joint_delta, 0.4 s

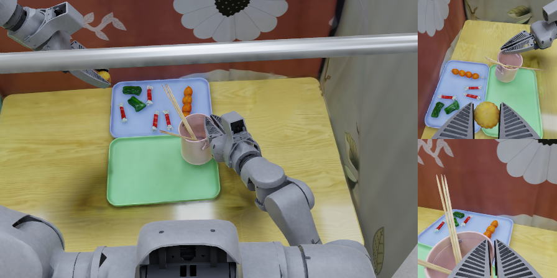R joints -81 -15 -15 -146 20 -64 -9, 545 -49 144, 85 33 -41, 36 -93 0, 8. L joints -61 55 136 -80 -62 16 -71, 570 211 298, 9 -56 -82, -99 -16 0, 38. Camera -236 -16 1149, 58 -2 -81, -4 -100 0

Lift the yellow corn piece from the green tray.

R514489478521500516514492 L487490532504479485505488
